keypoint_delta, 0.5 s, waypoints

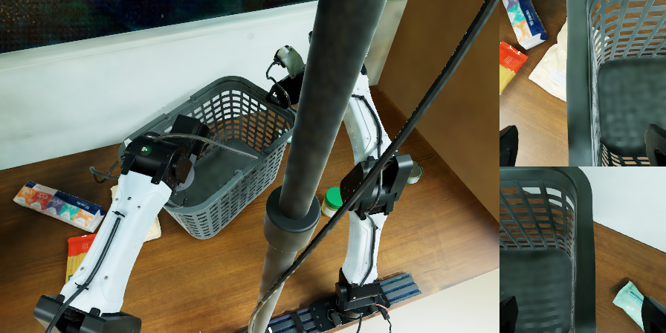R 84 566 678, -54 68 50, 70 3 71, 85. L -208 581 382, -45 79 42, 71 3 71, 85. Camera 886, 0 80 60, 100 0 0

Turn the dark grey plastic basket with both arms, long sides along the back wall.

R492501508506502504499498498 L501493505493495500502498504
